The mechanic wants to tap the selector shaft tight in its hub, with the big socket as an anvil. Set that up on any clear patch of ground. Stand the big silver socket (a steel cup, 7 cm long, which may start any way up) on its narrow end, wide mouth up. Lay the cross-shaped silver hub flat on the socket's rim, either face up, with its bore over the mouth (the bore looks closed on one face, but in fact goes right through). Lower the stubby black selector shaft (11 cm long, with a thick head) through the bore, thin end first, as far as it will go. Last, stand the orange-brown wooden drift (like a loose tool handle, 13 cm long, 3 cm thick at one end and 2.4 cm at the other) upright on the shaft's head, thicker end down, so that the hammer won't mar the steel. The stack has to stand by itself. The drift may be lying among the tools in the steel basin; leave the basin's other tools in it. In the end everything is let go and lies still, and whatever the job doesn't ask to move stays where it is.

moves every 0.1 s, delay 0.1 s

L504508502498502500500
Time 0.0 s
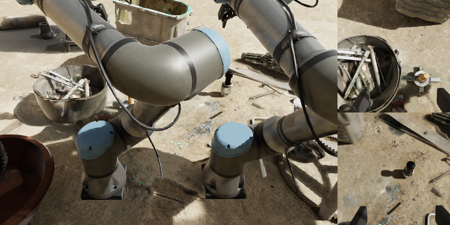C538 R562584489499587549600500501088 L427586485499588547600500503088

L508517505496504501500
L516534510492507502493
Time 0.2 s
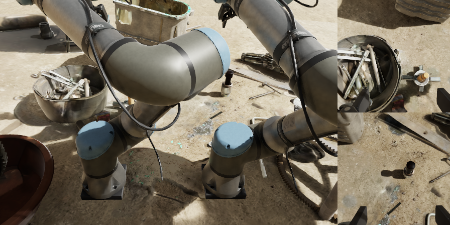C538 R562584489499587549600500501088 L428587485499589546600500501088

L521544512490509502493
L527555515487511502488
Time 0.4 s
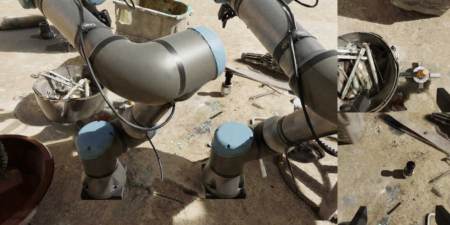C538 R562584489499587549600500501088 L431594487500591542600501497084

L528559516486512502495
L530563518485513503489
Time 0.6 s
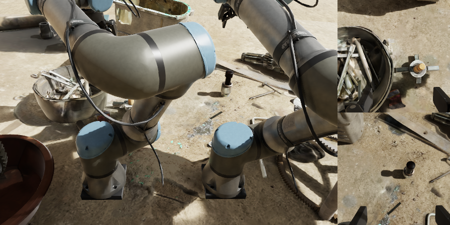C538 R562584489499587549600500501088 L436604490502594534599502489078

L530563517485513503494
L530563517485513503489
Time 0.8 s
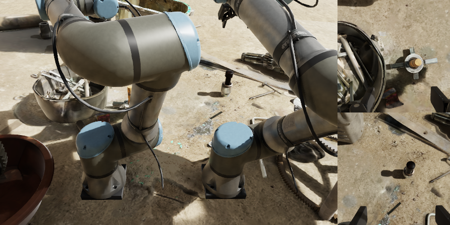C538 R562584489499587549600500501088 L441615493502597524598503481072

L530563517485513503494
L526556516487512503490
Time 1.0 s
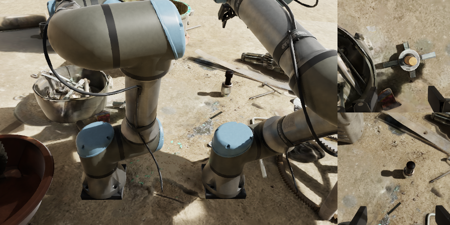C538 R562584489499587549600500501088 L447627496502599515596502472067

L524549514489511502500
L516534510492507501494
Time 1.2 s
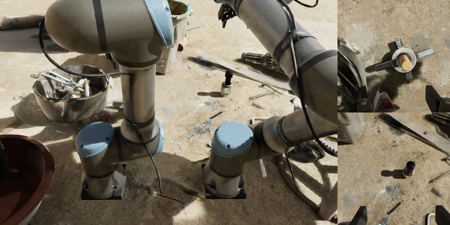C538 R562584489499587549600500501088 L452637499501600506594501465062

L512524507495505501500
L504510504498502501500
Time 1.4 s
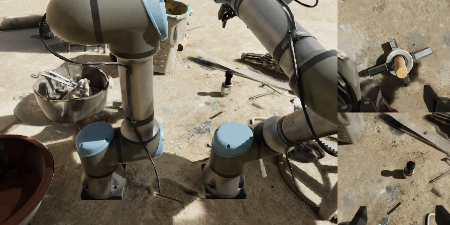C538 R562584489499587549600500501088 L455644501501600501592500460059

L502503502
hold
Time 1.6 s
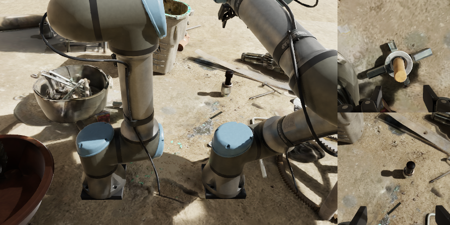C538 R562584489499587549600500501088 L455645501500600500591500459058

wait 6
L500509501
L500518501
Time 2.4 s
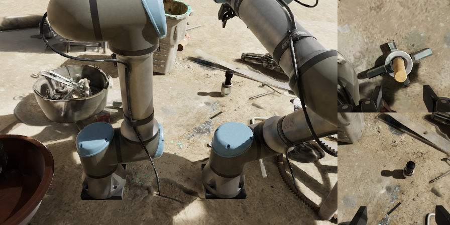C538 R562584489499587549600500501088 L455645501500600500591500459058

L501534501
L501543500
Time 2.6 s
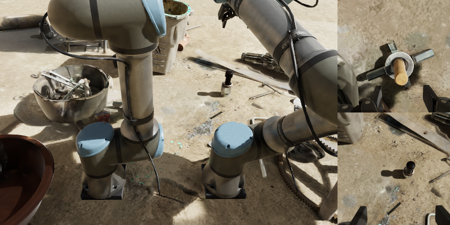C538 R562584489499587549600500501088 L455649502500600500591500459058

L501542500
L500534499
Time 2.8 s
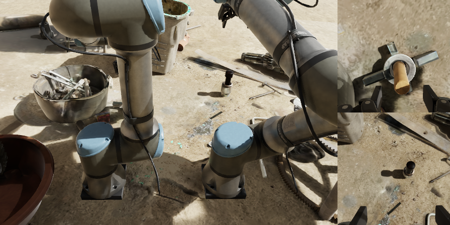C538 R562584489499587549600500501088 L456657502500600500591500459058

L500522499
L500517499
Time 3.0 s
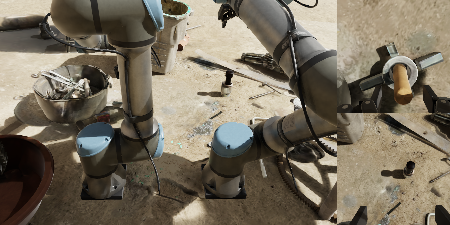C538 R562584489499587549600500501088 L456663502500600500591500459058

L500509499500500500474
L500505499500500500474
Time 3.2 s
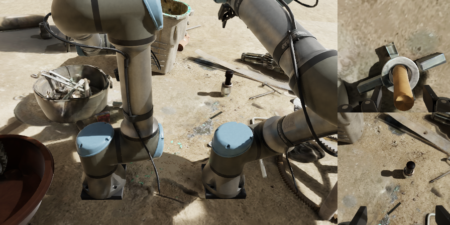C538 R562584489499587549600500501088 L456665502500600500591500459057

L500501499500500500460
L500500500500500500466
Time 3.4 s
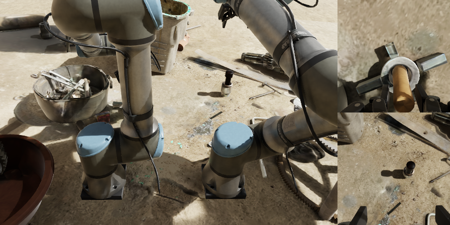C538 R562584489499587549600500501088 L456666502500600500591500459035

L500500500500500500472
L500500500500500500478
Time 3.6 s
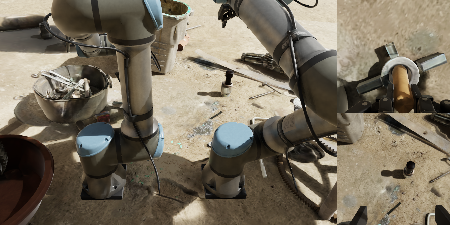C538 R562584489499587549600500501088 L456666502500600500591500459026

L500500500500500500478
L500500500500500500478
R502508506498502500500 L500490500
R504516513496504501500 L500481500
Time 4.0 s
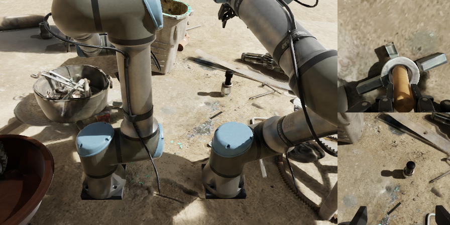C538 R563584489499587549600500501088 L456666502500600500591500459026

R509533526492508502500 L500469500
R512543534489511503500 L500464500
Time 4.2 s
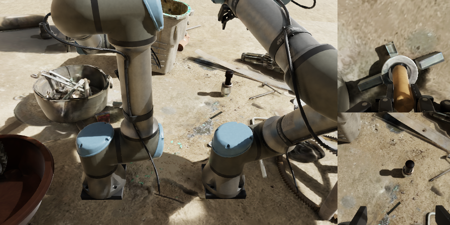C538 R563587492500589547600501498088 L456662502500600500591500459026

R514555542486514503492 L502467500
R514556545485515504492 L504474499500502500490
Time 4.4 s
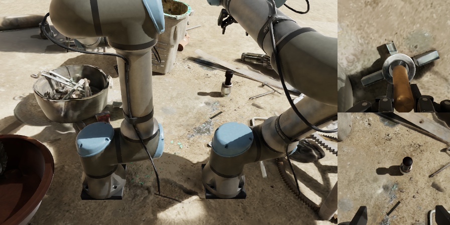C538 R566596499502592539599502490087 L456655502500600500591500459026

R515558547485515504488 L518485490500506500490
R516558547485515504500 L529490483500509500490
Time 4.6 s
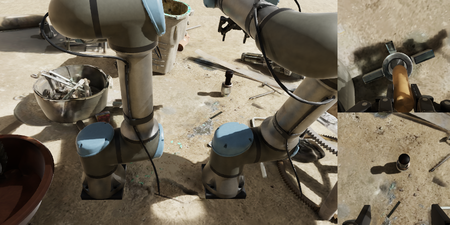C538 R568607507503595530598503480079 L457651501500600500591500458026

R516558546485515503492 L545497473500513500490
R516558547485515503500 L553499469500515500490
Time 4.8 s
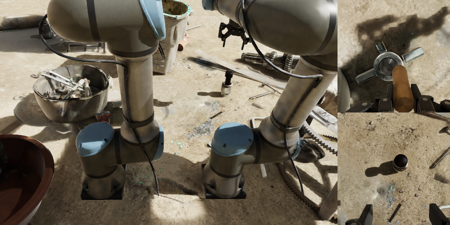C538 R571618516503598520596503471075 L463650497500600500588500452026

R514553542487514503494 L560501464500518500490
R512548538488512503500 L560500464500518500490
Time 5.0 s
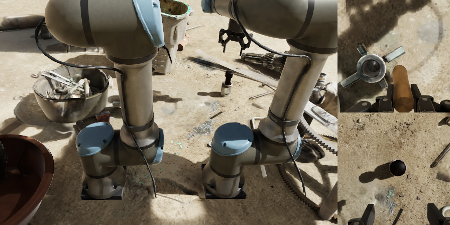C538 R574628524503599511592502462071 L473650492500600500582500443026

R509534527491509502500 L555502466500517500490
R506524519494506502500 L551502469500515500490
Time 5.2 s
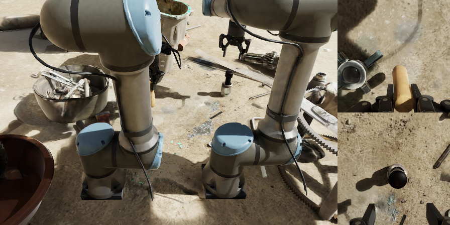C538 R576636530501600503589500455069 L484650485500600500575500434026

R503511508497503501500 L538512477500511500490
R501505504 L527520484500508500490
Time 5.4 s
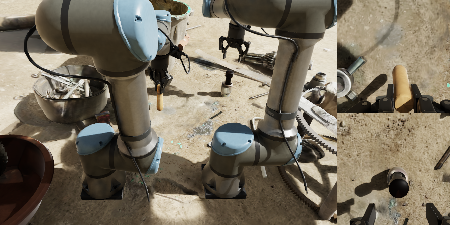C538 R577640533500600500588500452069 L493651480500600500569500428026

L512524493500503500490
L505521497
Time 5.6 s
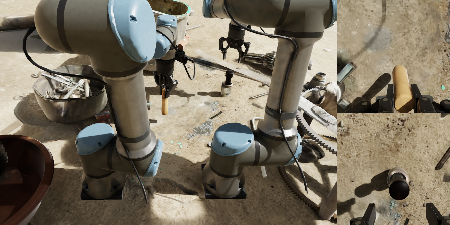C538 R577641534500600499587500451069 L498655477500600500566500425026

L501512499
L500506499
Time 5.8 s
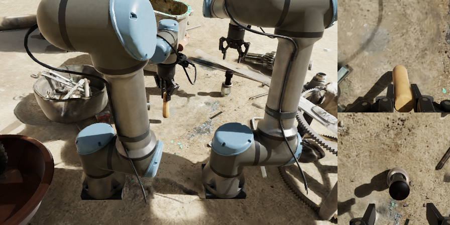C538 R577641534500600499587499451069 L498658477500600500566500425026

hold
hold
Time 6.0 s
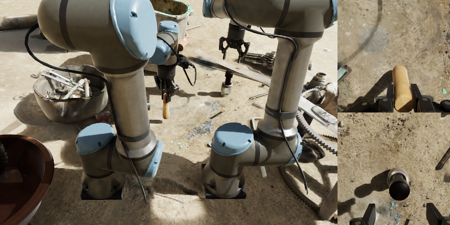C538 R577641534500600499587499451069 L498659476500600500566500425026

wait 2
R501509500 L500505500
R501517500 L500511500
R502533500 L500514500
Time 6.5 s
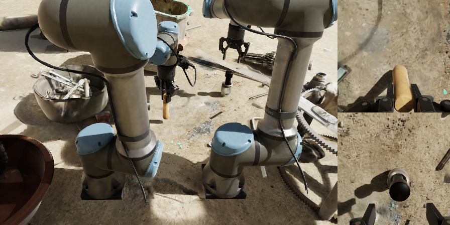C538 R577642534500600499587500451069 L498660477500600500566500425026

R502541500501500500500 L500514500
R501540499 L500511500
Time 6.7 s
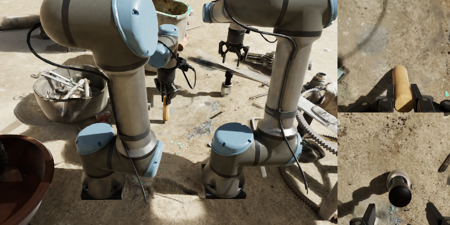C538 R578648534500600500587500451069 L498662477500600500566500425026

R500532499 L500509500
R500522499 L500504500500501500533
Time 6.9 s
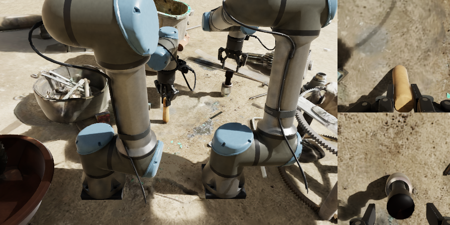C538 R578655534500600500587500451069 L498664477500600500566500425026

R500517499 L500501500500501500532
R500508499500500500478 L500500500500500500533
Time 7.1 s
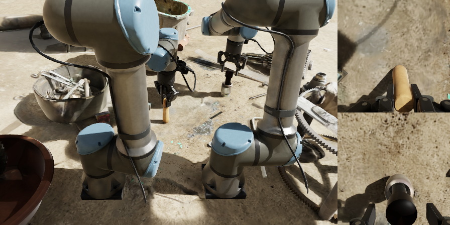C538 R578659534500600500587500451069 L498665477500600500565500424031

R500504499500500500478 L500500500500500500522
R500501499500500500460 L500500500500500500509
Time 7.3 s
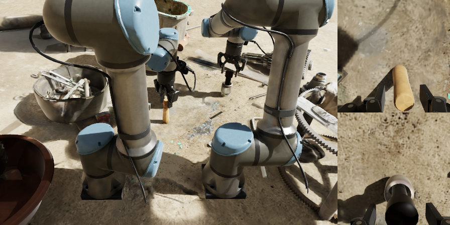C538 R578660534500600501587500451060 L498665477500600500565500424054

R500501499500500500467
R500500499500500500473
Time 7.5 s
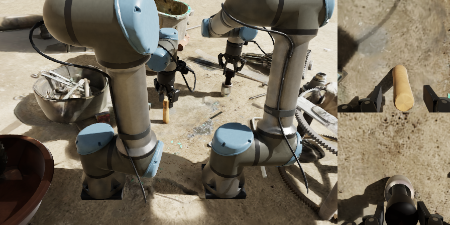C538 R578660534500600501587500451044 L498665477500600500565500424059

R500500499500500500479
R500500499499500500479
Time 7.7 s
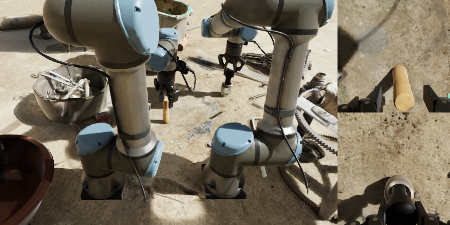C538 R578660534500600501587500451040 L498665477500600500565500424059

R500500499499500500479
R500490499 L500489500
R500480500 L500478500
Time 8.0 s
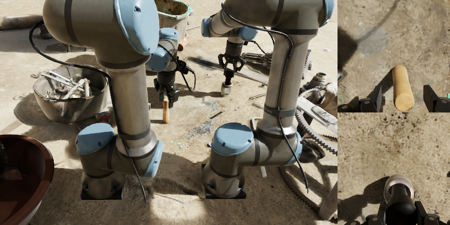C538 R578660534500600500587500451040 L498665476500600500565500424059

R500466501 L494463504
R500460501 L487458508
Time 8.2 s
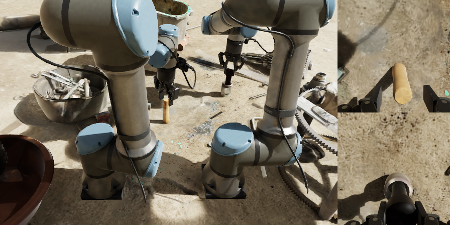C538 R578657534500600499587499451040 L498660476500600499565500424059

R502464496 L470461518501499499517
R504472490 L458468526501499500517
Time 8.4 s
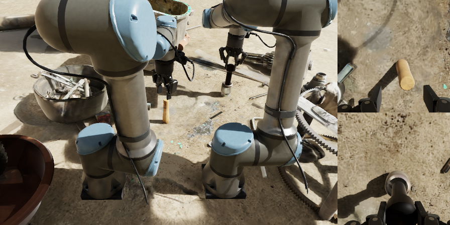C538 R578650534500600499587499451040 L495653478500600500565500424059

R511480472 L445487533500499500525
R516483457 L443500535500499500511
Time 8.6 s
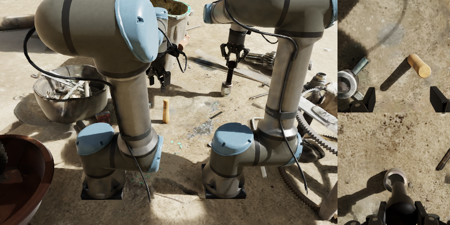C538 R579645531500600499587500451040 L487648483500600500566500425075

R523486440 L442522534500499500512
R525486435 L445533533
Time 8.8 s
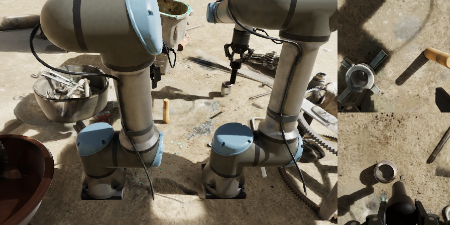C538 R582643523500600499587500451040 L476649490500600500566500425085

R526486430 L453542527
R526485430 L459541524
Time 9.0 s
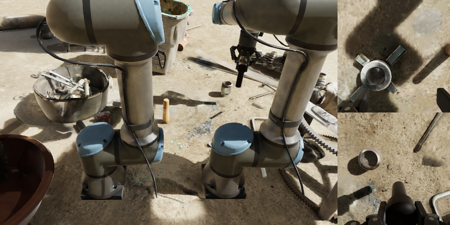C538 R587640510500600500587500451040 L466655496500600500566500425088

R523487437 L473531516
R521488444 L481522511
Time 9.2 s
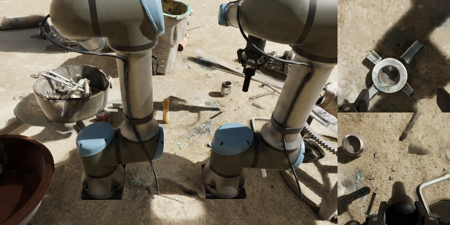C538 R591638497500600500587500451040 L459662500500600500566500425088

R515492461 L492510504
R511493472 L496505502
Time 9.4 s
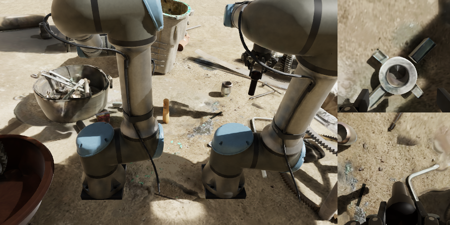C538 R595636488500600500587500451040 L456666501500600500566500425088

R504497488
R502498494
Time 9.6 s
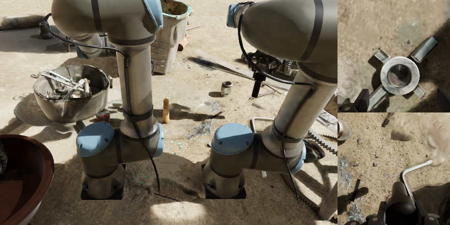C538 R597635484500600500587500451040 L456666502500600500566500425088

hold
hold
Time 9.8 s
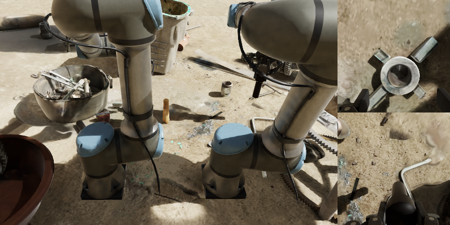C538 R597635483500600500587500451040 L456666502500600500566500425088

L500510500500499500500
L500520500500498500500
L499536499
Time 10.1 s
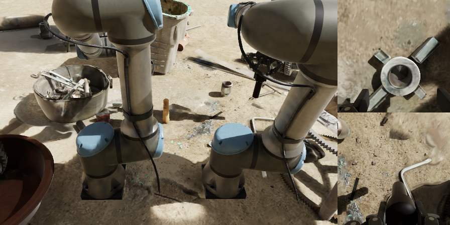C538 R597635483500600500587500451040 L456668502500600500567500426088

L499545499499498500500
L499544499
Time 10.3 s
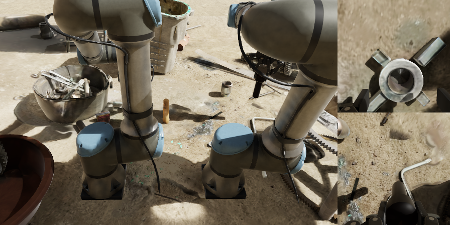C538 R597635483500600500587500451040 L455675502500600500568500426088

L500537500
L501524500
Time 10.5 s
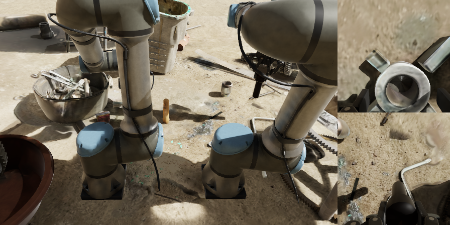C538 R597635483500600500587500451040 L455683502500600500568500427088

L501518500
L501508499500500500494
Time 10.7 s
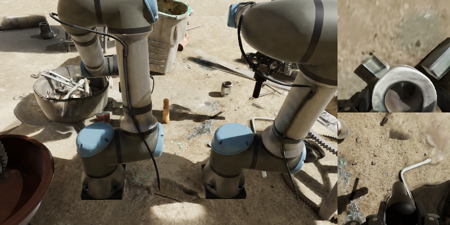C538 R597635483500600500587500451040 L455688502500600500568500427088

L501504499500500500494
L501500499500500500467
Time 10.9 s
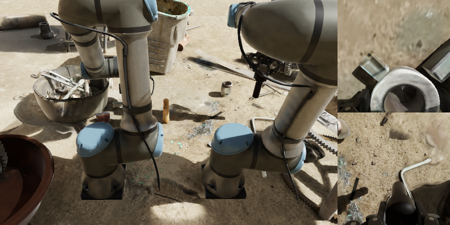C538 R597635483500600500587500451040 L455689502500600499568500427084

L500499500500500500473
L500499500500500500474
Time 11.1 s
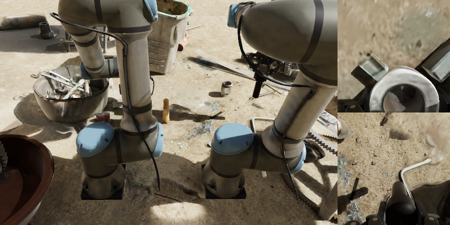C538 R597635483500600500587500451040 L455689502500600499568500427078

L501499500500500500479
L500499501501500500479
